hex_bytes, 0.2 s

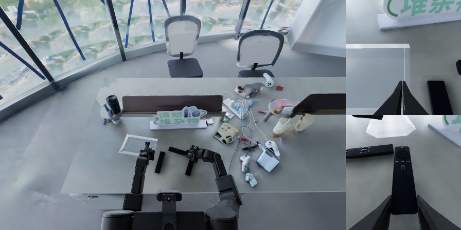R 102 1155 543, -81 49 32, 37 1 93, 36. L -163 1132 566, 20 57 80, 98 -5 -21, 1. Camera 1211, 0 79 62, 100 0 0

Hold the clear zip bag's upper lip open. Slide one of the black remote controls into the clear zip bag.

88D7788D58718137B7FFF800800800800800800FFF
